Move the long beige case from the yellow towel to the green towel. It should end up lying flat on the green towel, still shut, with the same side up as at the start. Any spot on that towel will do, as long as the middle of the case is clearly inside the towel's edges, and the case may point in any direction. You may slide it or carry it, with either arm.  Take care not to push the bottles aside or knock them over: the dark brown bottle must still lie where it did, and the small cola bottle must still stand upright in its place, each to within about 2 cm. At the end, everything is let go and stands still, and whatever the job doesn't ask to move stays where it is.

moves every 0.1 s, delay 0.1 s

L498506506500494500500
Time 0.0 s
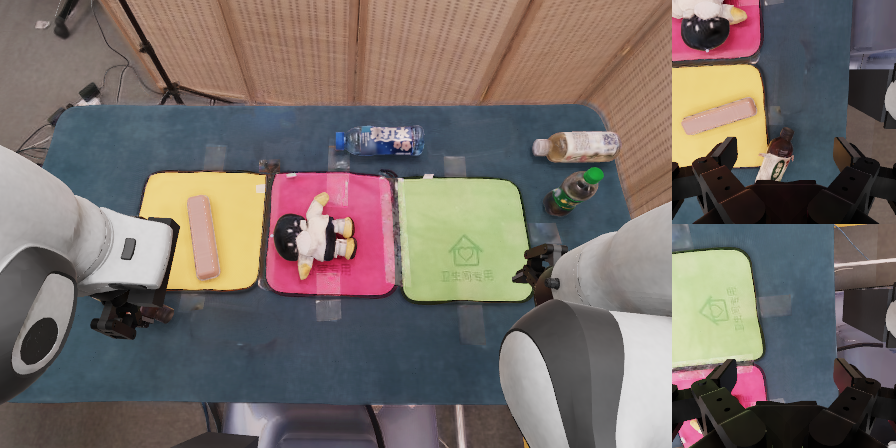C569 R563638271498600501490501401085e552555152 L436639279499600500493500400085e427555161

L497511513500488500500
L495519521500481500500
L494527527499477500500
L494533530498474500500
L495536531497473499500
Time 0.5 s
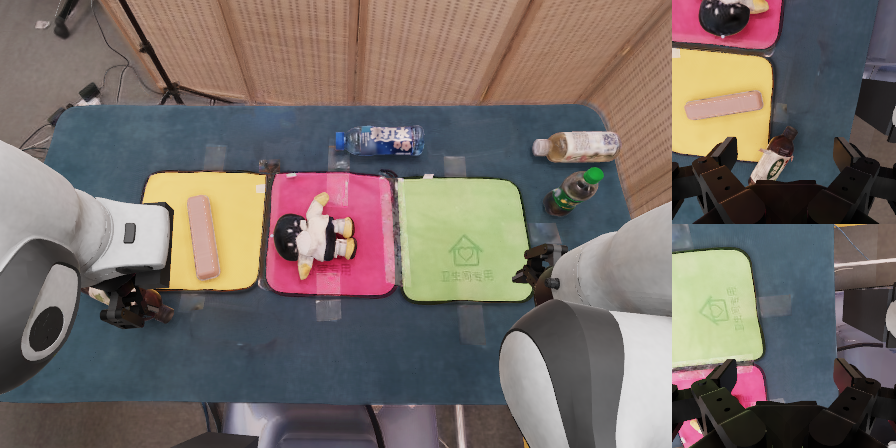C569 R563638271498600501490501401085e552555152 L434643285499600503514503401085e429553166

L496536532497473499500
L497534533497473498500
L497532533498473498500
L498532533498472498500
L498532533498472498500
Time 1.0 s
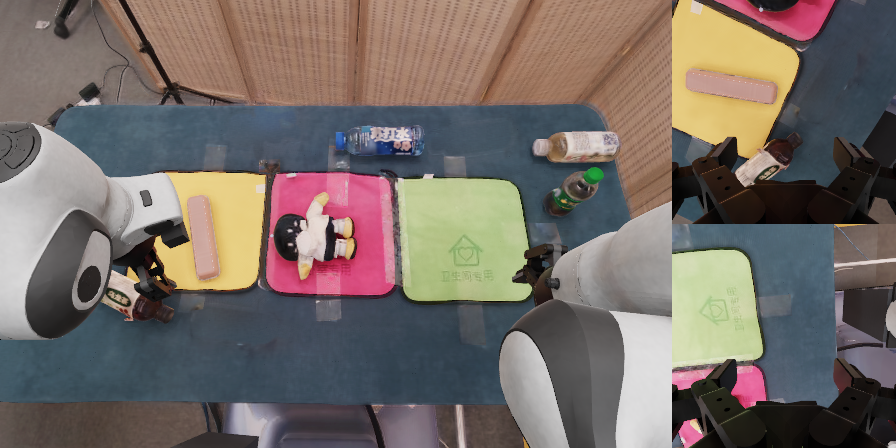C569 R563638271498600501490501401085e552555152 L431654294498600502546503411085e432549181

L498533532498472498500
L498533532498473498500
L498534532499473497500
L498535532499473497500
L498536531499472497500
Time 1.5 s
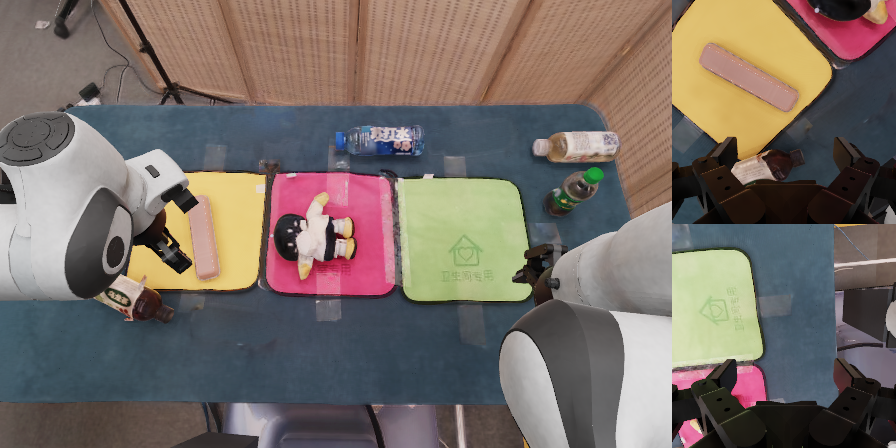C569 R563638271498600501490501401085e552555152 L428664304498600501573503432085e432547197

L498536530498472498500
L498537530498472498500
L498537530499473498500
L497538529499473499500
L496539528499473499500
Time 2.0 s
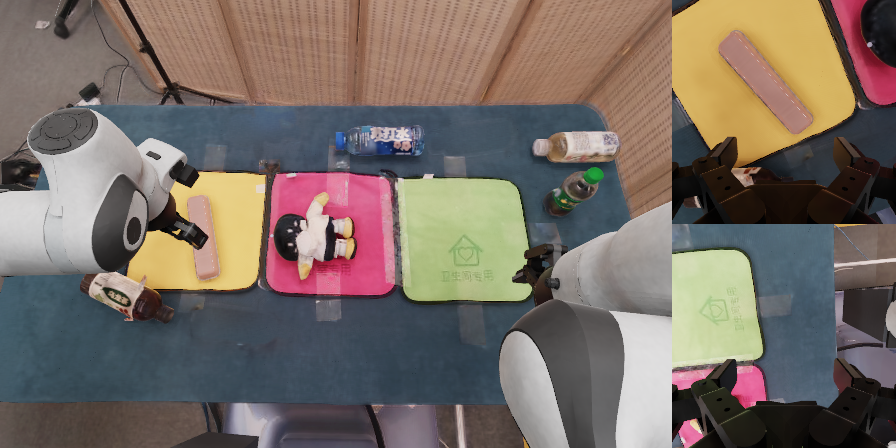C569 R563638271498600501490501401085e552555152 L427675313500600501592501462085e430548213

L495540527499474500500
L495541525499474500500
L494542524499474501500
L494541521499475501500
L494538518499478501500
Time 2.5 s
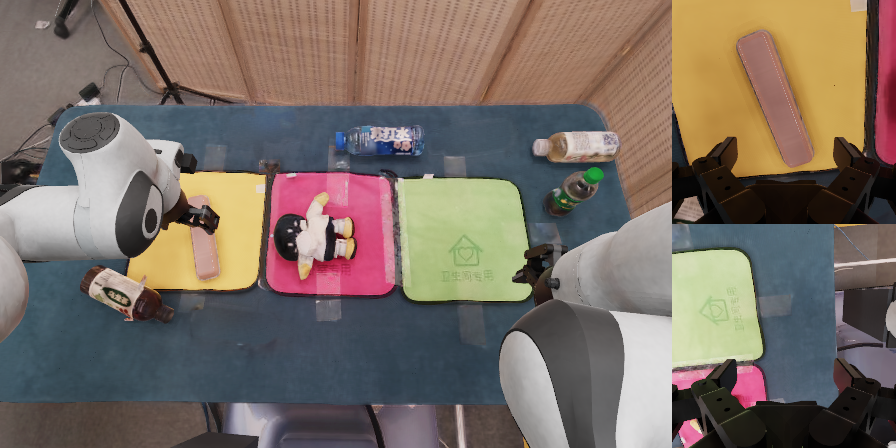C569 R563638271498600501490501401085e552555152 L426688320501600500600499495085e428552226

L494533515499482501500
L496524511499488501500
L497520509500491501500
L498517508500492501500
L499517507500492502500
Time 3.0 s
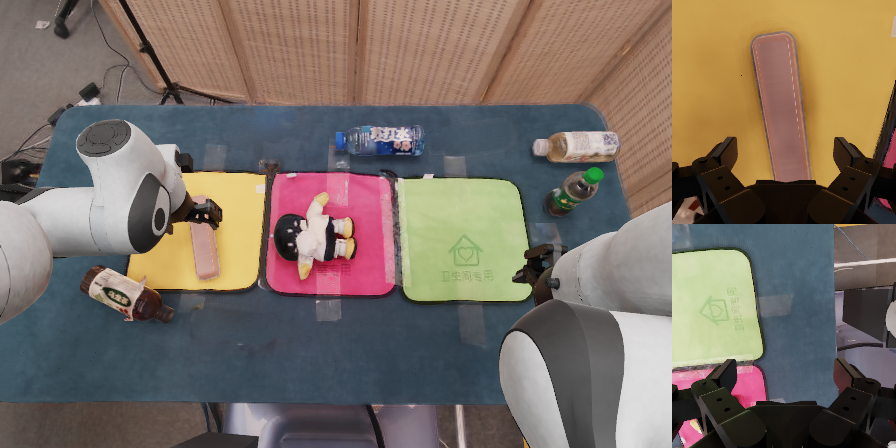C569 R563638271498600501490501401085e552555152 L425695323502600500599498512085e426556235

L499517506500492502500
L500518506500492502500
L499518506500493501500
L499518505500493501500
L498515505500495501500
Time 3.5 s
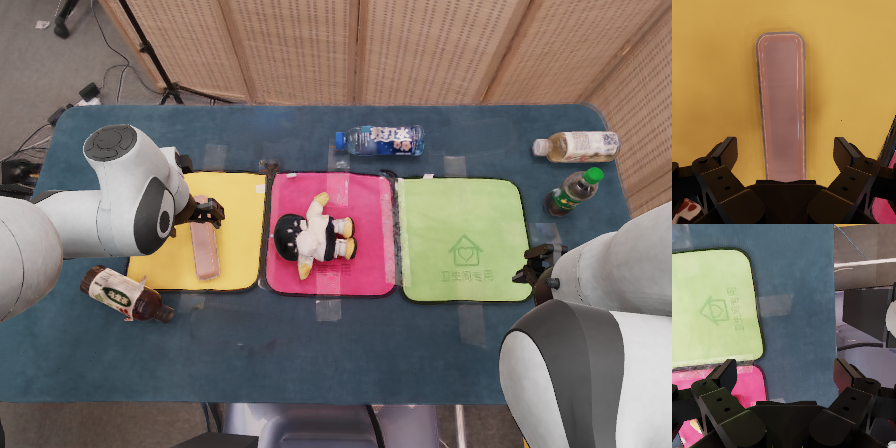C569 R563638271498600501490501401085e552555152 L425699323501600500598499522085e426557237

L499512505500497501500
L499510505
L500508505
L500508504
L500508504
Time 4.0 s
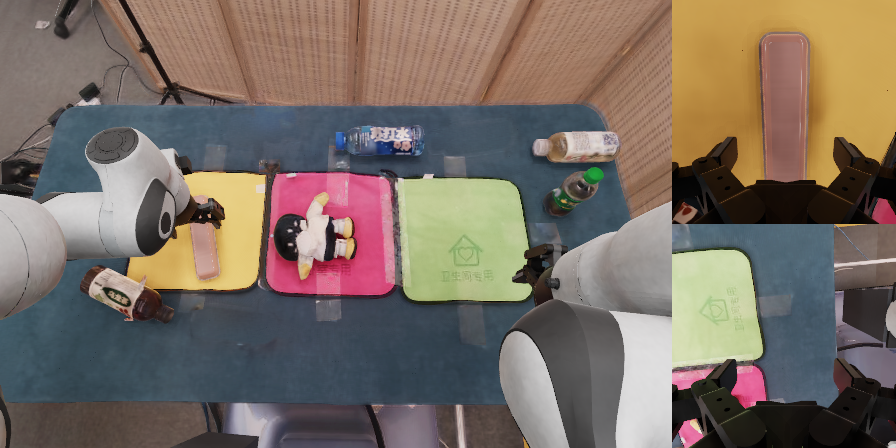C569 R563638271498600501490501401085e552555152 L425700324501600500597499524085e426558239

L500507503
L499506503
L499503502
hold
hold
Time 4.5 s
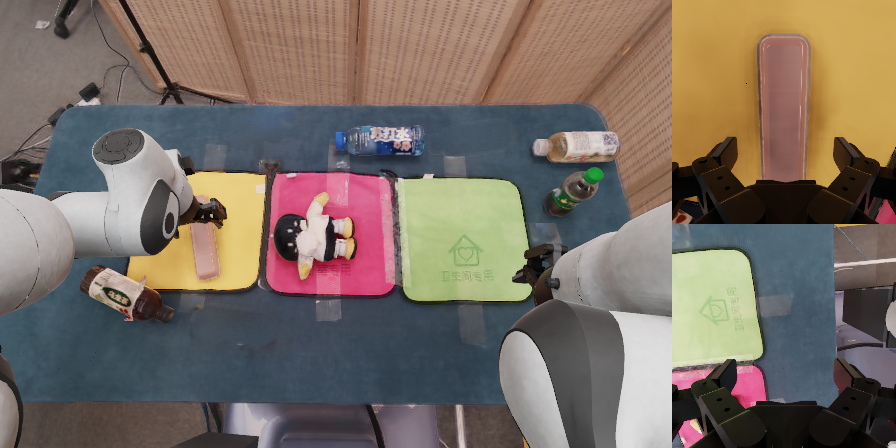C569 R563638271498600501490501401085e552555152 L425702325501600500597499524085e426559240

L499498499
L500498499
L500498499
L500498499
L500498499
L500498499
L500498499
L500498499
L500498498
L500498499
L500498499
L500498499
L500498498
L500498498
L500499498
L500499498
L500500498
L500500497
L500500497
L501502496
L502504496
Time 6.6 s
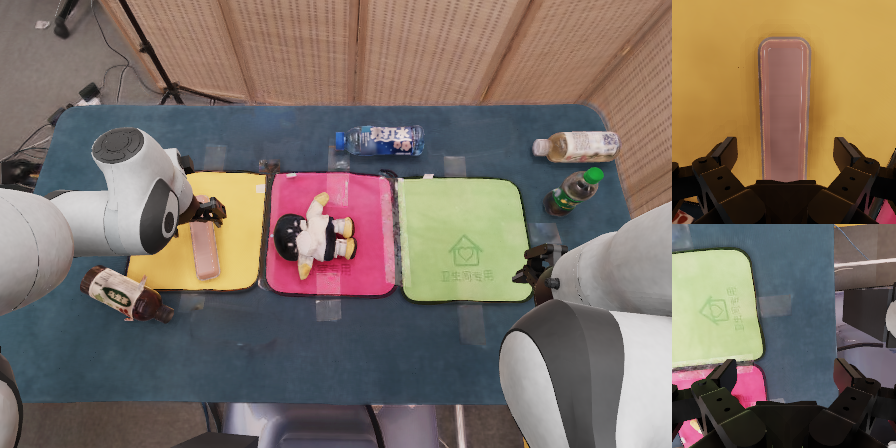C569 R563638271498600501490501401085e552555152 L425702325500600500597500524085e426559240

L502510497
L501516499
L501518501
L501519503
L501518505500500500494
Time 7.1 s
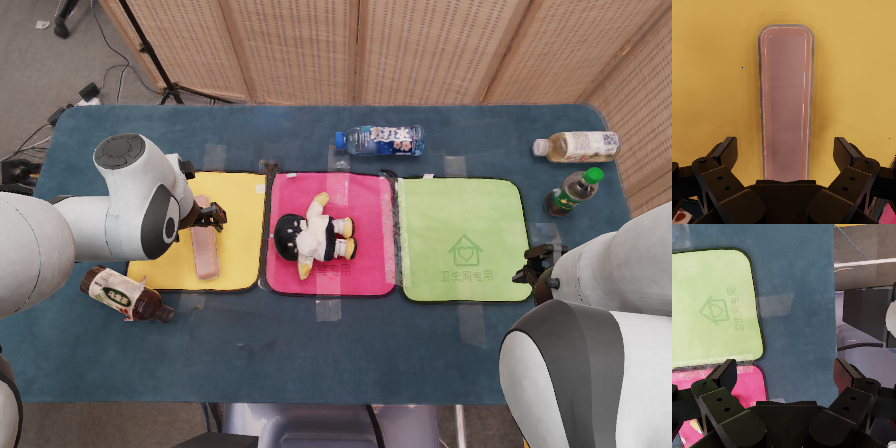C569 R563638271498600501490501401085e552555152 L425704323501600499597500524085e426559241

L501516506500500500494
L501514507501500500489
L501512508501500500495
L500512508501500500490
L500512508501500500495
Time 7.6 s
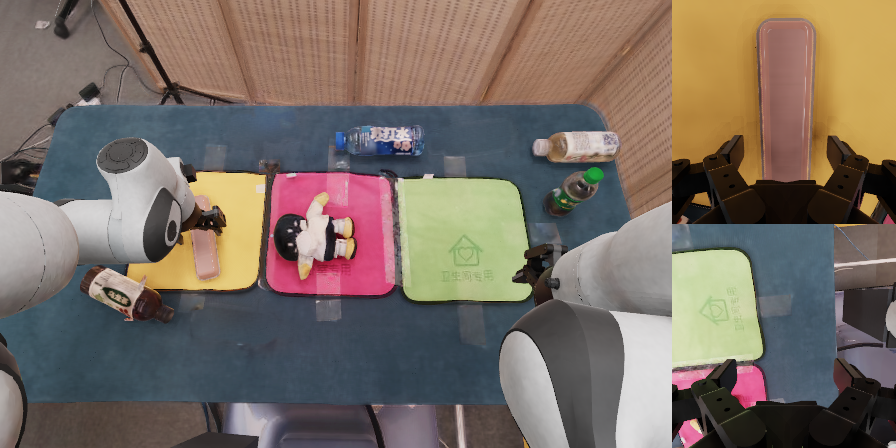C569 R563638271498600501490501401085e552555152 L425705322501600499597500524074e426560242

L500511507500500500490
L500508507500500500494
L500505506500500500460
L500501505500500500460
L500499502500500501460
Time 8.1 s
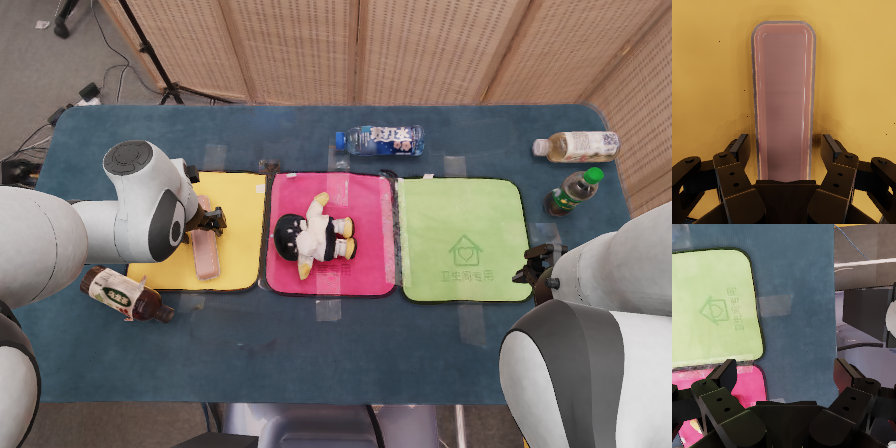C569 R563638271498600501490501401085e552555152 L425709324501600499597499524050e426562245

L500497500500500501460
L500498498500500500460
L500498497500500500460
L500498497500500500460
L500498497
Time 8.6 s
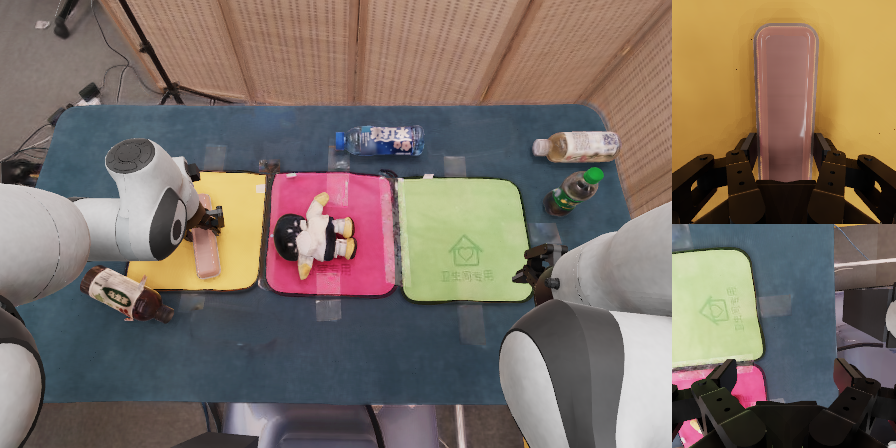C569 R563638271498600501490501401085e552555152 L425709325500600500597500524049e427562244

L500498497
L500498497
L500498497
L500487497
L500476498
L500463498
L500451496
L500459495
L501471494
L502485493
